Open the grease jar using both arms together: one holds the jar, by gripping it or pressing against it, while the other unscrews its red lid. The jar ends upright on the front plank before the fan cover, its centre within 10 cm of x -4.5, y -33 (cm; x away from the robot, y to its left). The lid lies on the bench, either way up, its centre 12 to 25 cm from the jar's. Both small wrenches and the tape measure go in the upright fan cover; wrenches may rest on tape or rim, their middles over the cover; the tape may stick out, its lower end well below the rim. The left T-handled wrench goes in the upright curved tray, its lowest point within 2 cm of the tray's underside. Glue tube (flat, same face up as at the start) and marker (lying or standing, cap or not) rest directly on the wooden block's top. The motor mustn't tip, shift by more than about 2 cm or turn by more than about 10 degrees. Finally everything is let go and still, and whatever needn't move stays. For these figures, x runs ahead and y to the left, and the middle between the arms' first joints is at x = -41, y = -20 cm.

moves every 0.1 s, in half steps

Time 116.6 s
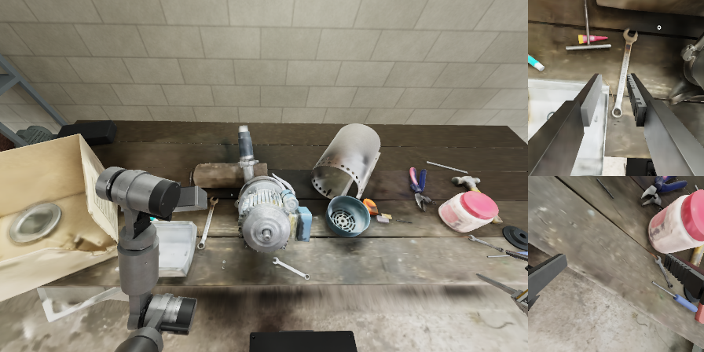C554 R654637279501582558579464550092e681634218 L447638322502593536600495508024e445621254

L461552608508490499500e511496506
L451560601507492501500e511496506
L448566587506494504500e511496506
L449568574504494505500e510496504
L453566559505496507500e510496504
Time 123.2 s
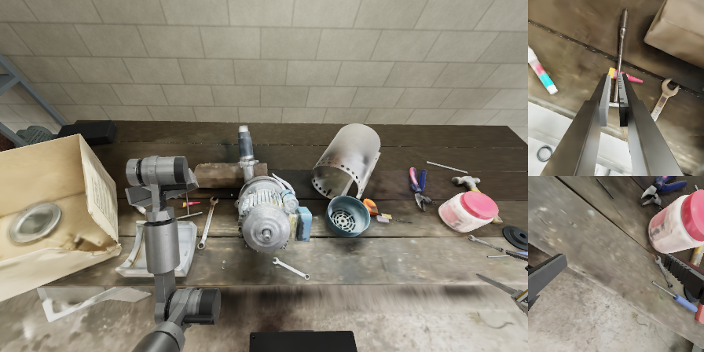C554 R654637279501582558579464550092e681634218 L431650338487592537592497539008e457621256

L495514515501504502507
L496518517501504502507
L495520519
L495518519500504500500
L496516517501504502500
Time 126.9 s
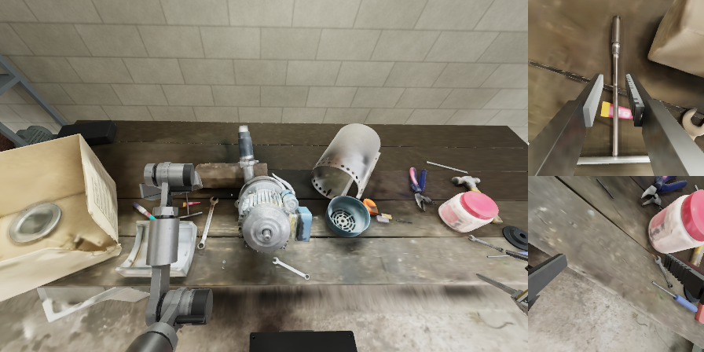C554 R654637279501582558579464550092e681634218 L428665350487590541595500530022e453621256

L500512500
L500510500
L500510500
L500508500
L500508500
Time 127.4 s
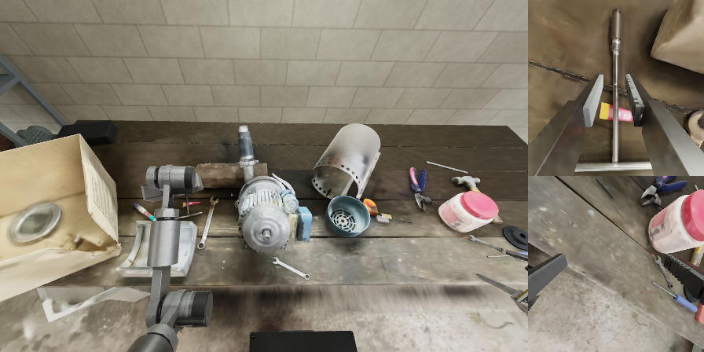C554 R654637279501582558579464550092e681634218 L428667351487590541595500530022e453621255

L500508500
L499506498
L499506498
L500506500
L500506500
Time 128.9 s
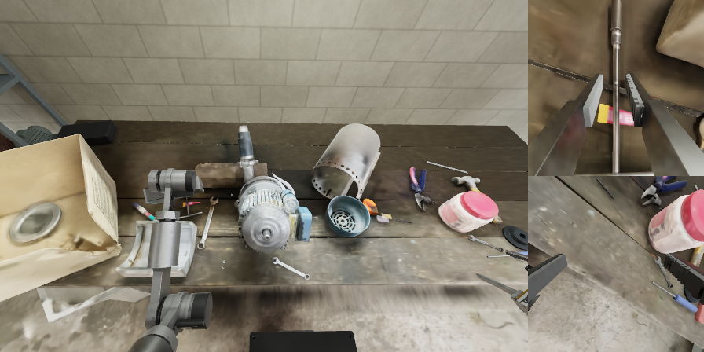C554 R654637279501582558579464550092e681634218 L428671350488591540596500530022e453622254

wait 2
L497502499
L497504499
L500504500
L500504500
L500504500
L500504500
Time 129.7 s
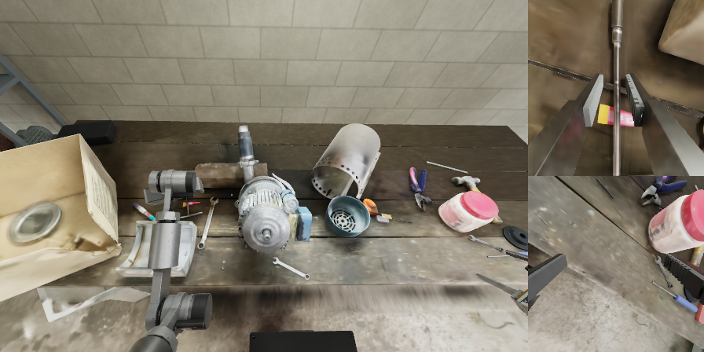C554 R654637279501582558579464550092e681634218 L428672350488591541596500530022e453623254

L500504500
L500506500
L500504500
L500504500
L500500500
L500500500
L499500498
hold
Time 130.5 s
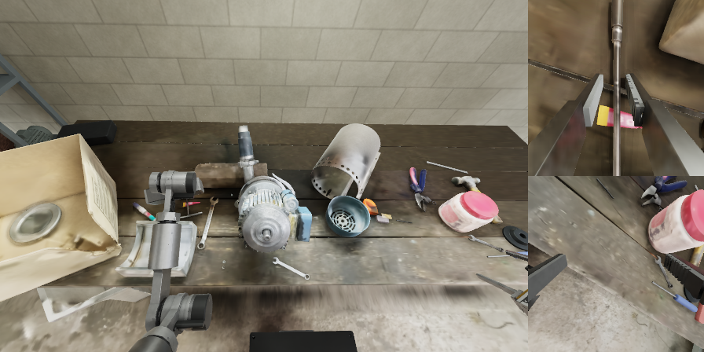C554 R654637279501582558579464550092e681634218 L428673350488590541596499530022e453623254

L502502499500500500488
L500500500500500500488
L500500500500500500494
hold
hold
hold
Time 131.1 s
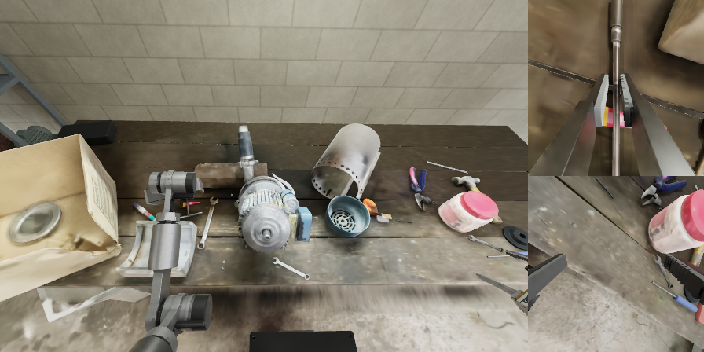C554 R654637279501582558579464550092e681634218 L428673350488590541596499530012e453623254

L500500500500500500489
L500500500500500500489
L500500500500500500495
L500500500500500500495
L500500500500500500495
L500476500
L500452500
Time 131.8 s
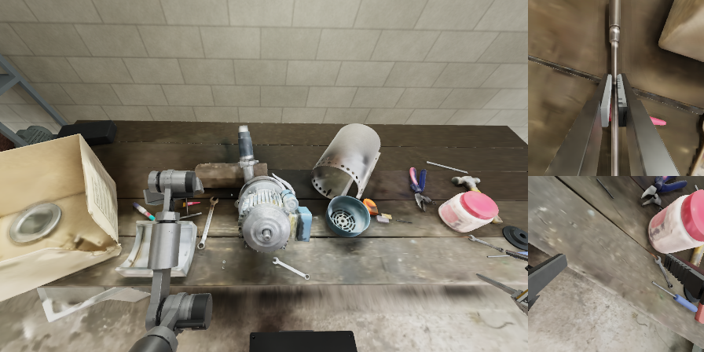C554 R654637279501582558579464550092e681634218 L428670350488591540595499530006e453622255

L500424500499490498495
L500408500498478496495
L500402504498472494495
L501402502496472495495
L501440502499484498495
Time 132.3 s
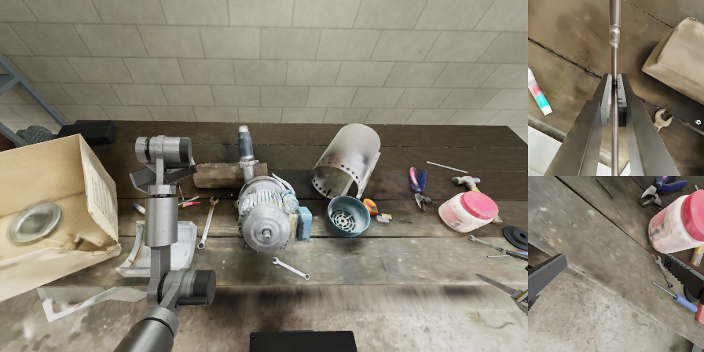C554 R654637279501582558579464550092e681634218 L428648350483592535588497548006e456611264

L502480504
L500500500
hold
hold
L495496493500494500495e504498500
L484484472499478498495e517500499
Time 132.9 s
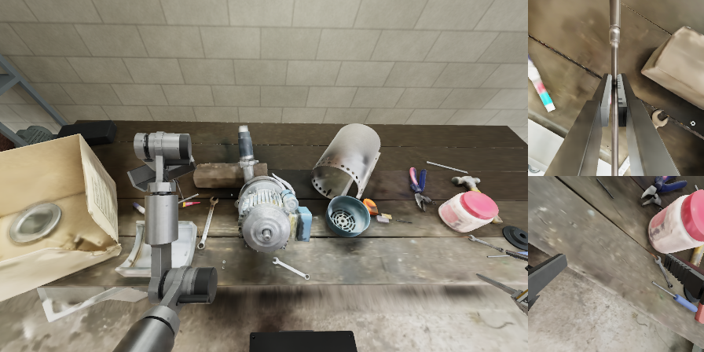C554 R654637279501582558579464550092e681634218 L427646348482592534585497553006e457610264

L471474441500458496495e532500499
L464470409499440492495e547502498
L468478377495424487495e555498496
L482486354492416486495e559498495
L498496342489418483495e557498491
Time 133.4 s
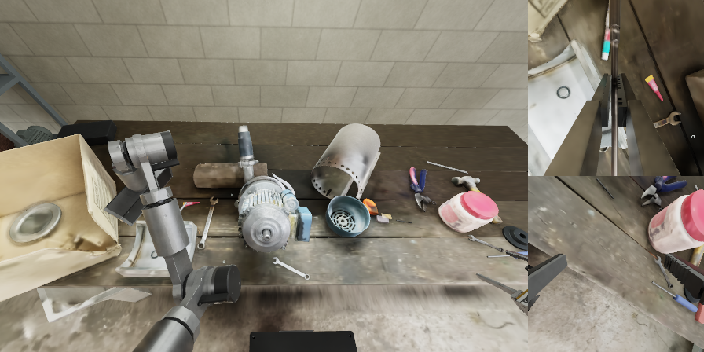C554 R654637279501582558579464550092e681634218 L419641318475596515536495593006e469610264

L516504352489424483495e551496492
L525506379489438485495e543496493
L523504425493464490495e526496495
L510502472497486497495e510500498
L502500495
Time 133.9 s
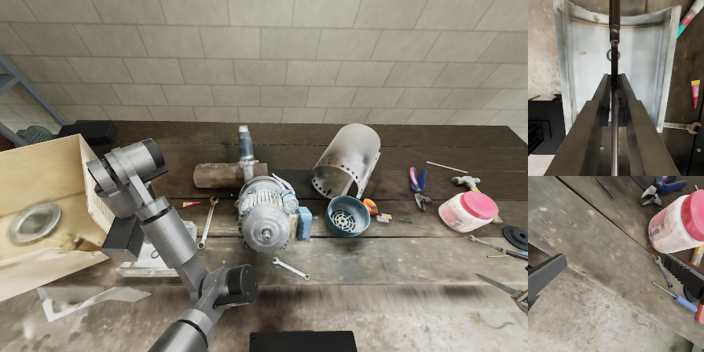C554 R654637279501582558579464550092e681634218 L423641296481598500498500600006e477610262

hold
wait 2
L500512500
L500524500
L500530500
L500530500
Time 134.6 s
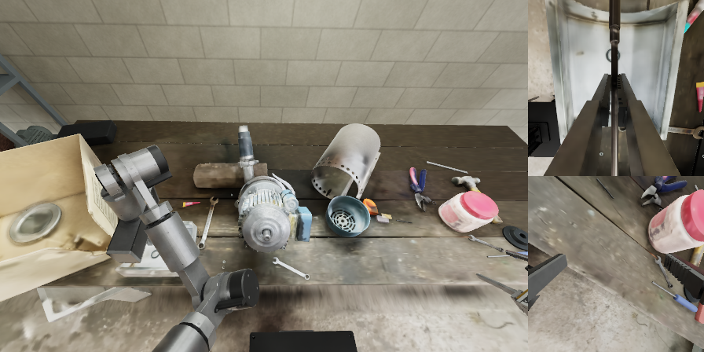C554 R654637279501582558579464550092e681634218 L423646297480598500498499600006e478612260

L500528500
L502528499
L502524499499502498495
L500526500
L500528500
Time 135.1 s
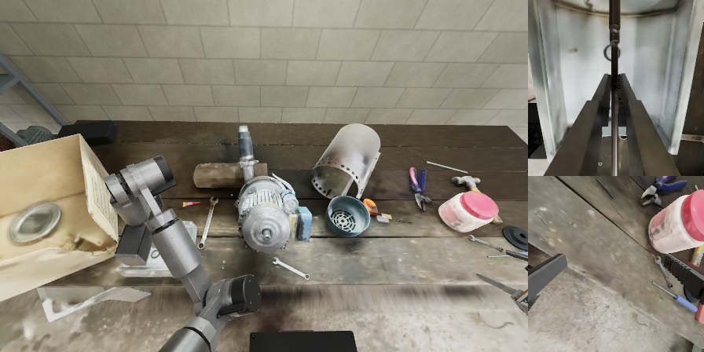C554 R654637279501582558579464550092e681634218 L423653297481598500499500600006e479615258

L500530500
L500528500
L500528500
L502526499
L502526499
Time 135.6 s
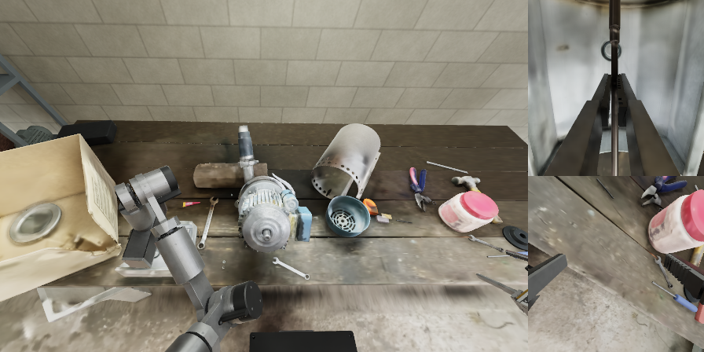C554 R654637279501582558579464550092e681634218 L423660297481598500499500600006e480618255

L499528498
L499528498
L502518499
L502512499
L500512500
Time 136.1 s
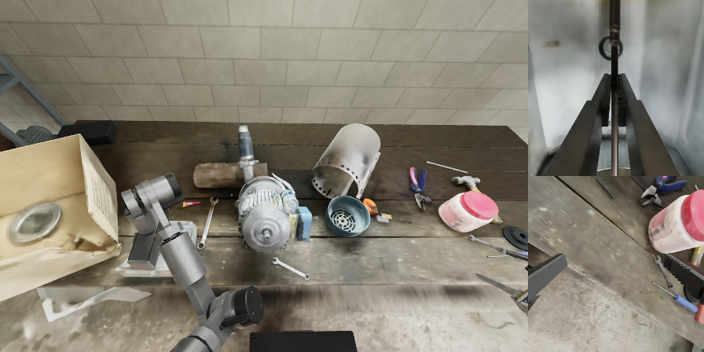C554 R654637279501582558579464550092e681634218 L423665297481598500499500600006e480620252

L500508500502500499514
L500502500502500499513
L500500500500500500508
hold
hold
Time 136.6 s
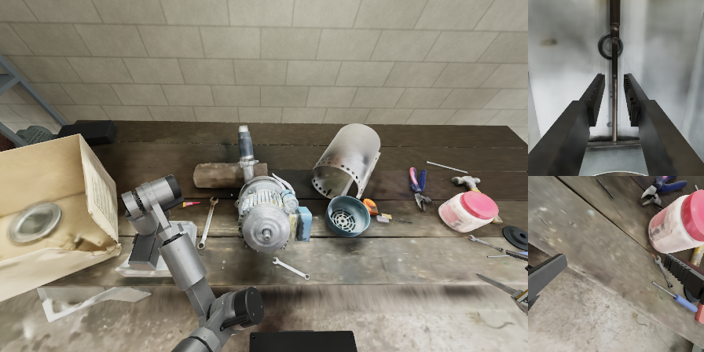C554 R654637279501582558579464550092e681634218 L423666297481598501499499600019e480620253

hold
L500478500
L500454500
L498430501
L498416501
L499410507
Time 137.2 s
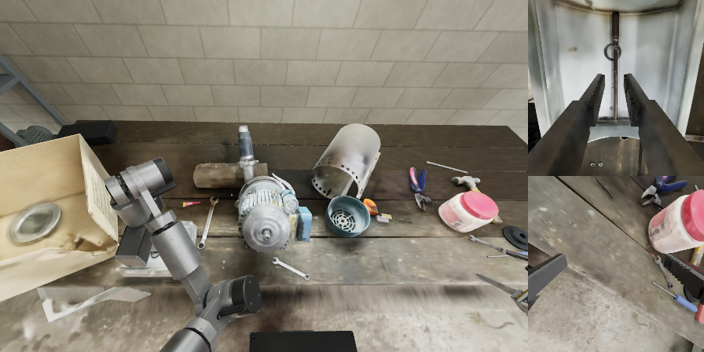C554 R654637279501582558579464550092e681634218 L423651297481598500499500600019e478614258

L499412513
L498422538500512506510
L498434557499522513510
L498464538499514509505
L499488509
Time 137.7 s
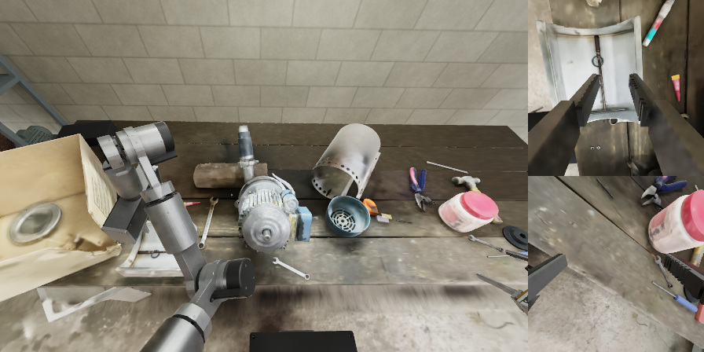C554 R654637279501582558579464550092e681634218 L423635305476597502509500600028e475606265

hold
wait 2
L488504512500504504500e491504499
L456516540500516515500e470518495
L422532572502530525500e443532489
L404550591500540530500e423540483
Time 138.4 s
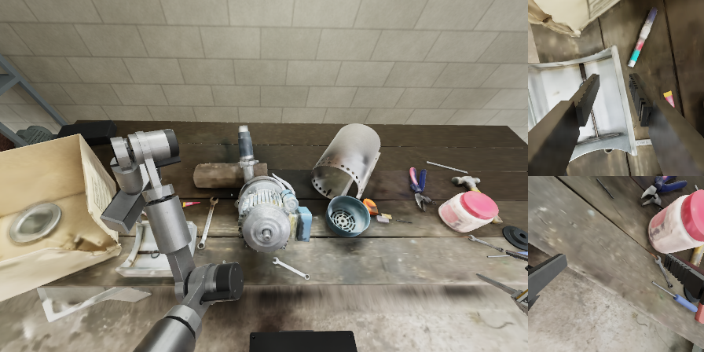C554 R654637279501582558579464550092e681634218 L412640316464593508524501597029e467610264

L403568593495544530500e412542476
L411584583492544527500e410538471
L425592560491540521500e417532468
L444584537490530513500e434524472
L466554517494518507500e458512483
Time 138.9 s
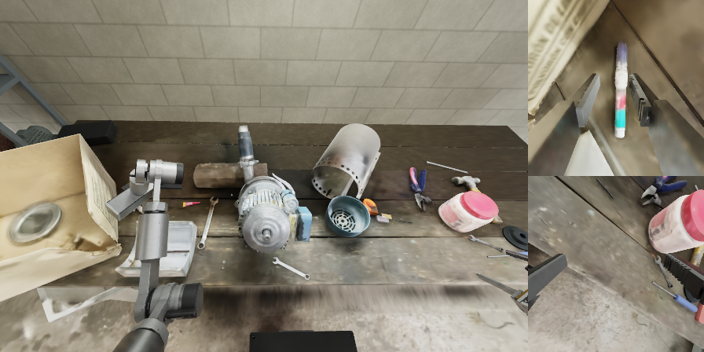C554 R654637279501582558579464550092e681634218 L393660333452586517554515583029e448618257

L484520504499506503500e483506492
L496504500
hold
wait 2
L501508502
L501514502
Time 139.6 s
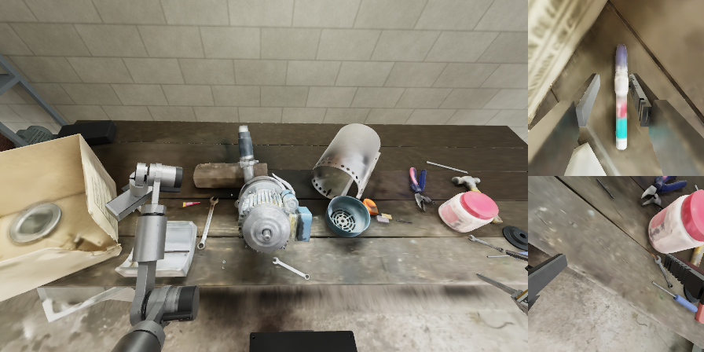C554 R654637279501582558579464550092e681634218 L392663333451585517555515582029e446619256

L501514502
L498512501
L500512500
L501512502
L501510502
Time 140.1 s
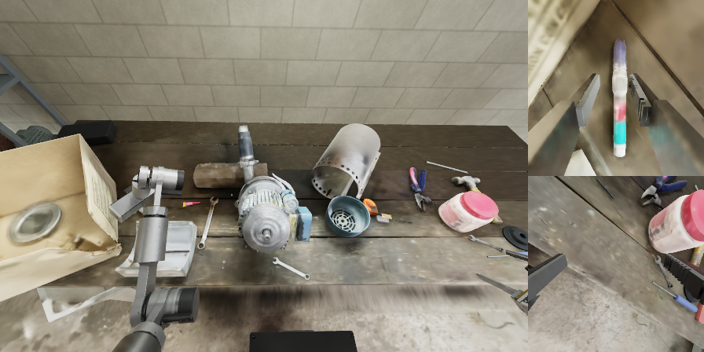C554 R654637279501582558579464550092e681634218 L392666334451585517555515582029e446620256

L500508500
L500508500
L500508500
L498506501
L500506500
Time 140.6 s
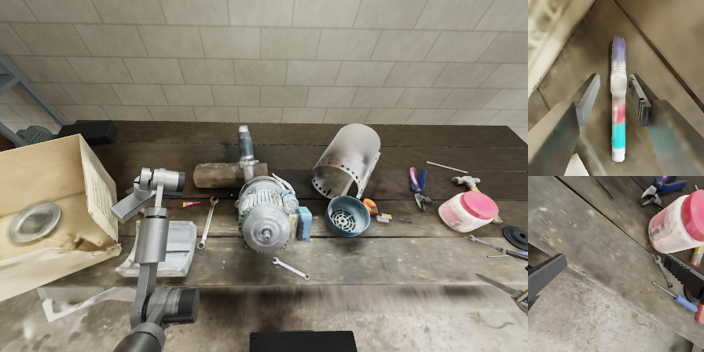C554 R654637279501582558579464550092e681634218 L392668334451585517555515582029e446620255

L501506502
L500506500
L500504500
L500504500
L501504502
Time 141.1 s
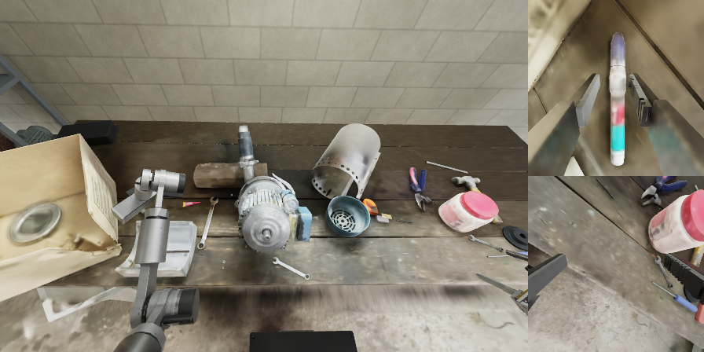C554 R654637279501582558579464550092e681634218 L392669334451585517555515582029e446620255

L500506500
L500506500
L500504500
L500504500
L501506502
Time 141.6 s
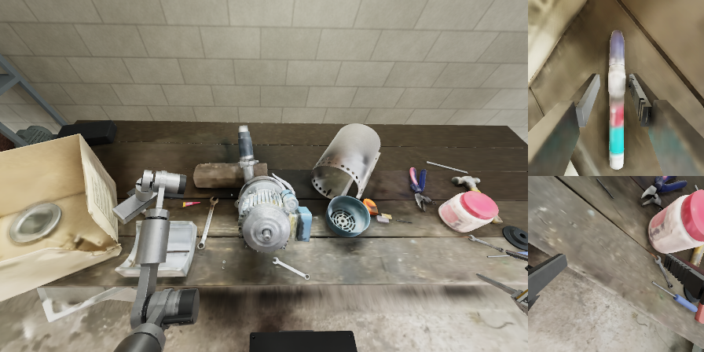C554 R654637279501582558579464550092e681634218 L392670334451585517555515582029e446620255

hold
hold
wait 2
L499502498498500501500
L497502499
L497502499
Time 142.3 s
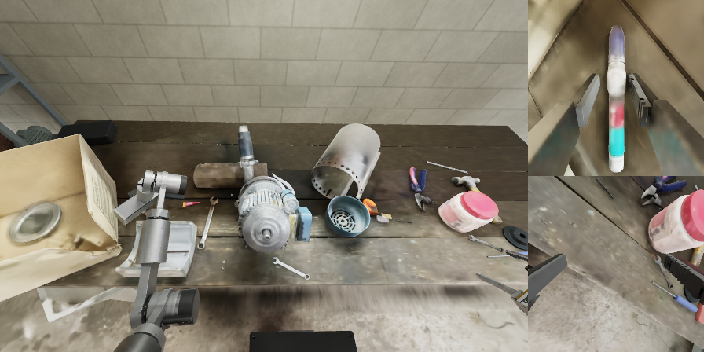C554 R654637279501582558579464550092e681634218 L392671334451586517555516582029e446620255

L500504500
L500506500
L500504500
L500504500
L500504500
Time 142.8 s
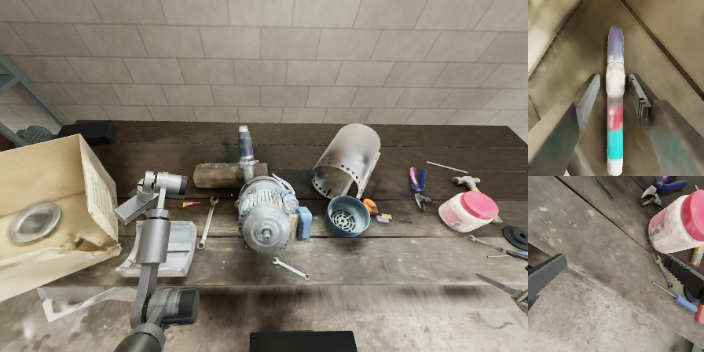C554 R654637279501582558579464550092e681634218 L391672334451585517555516582029e446620255

L500504500
L500500500
hold
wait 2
L500502500500500500488
L500502500500500500488
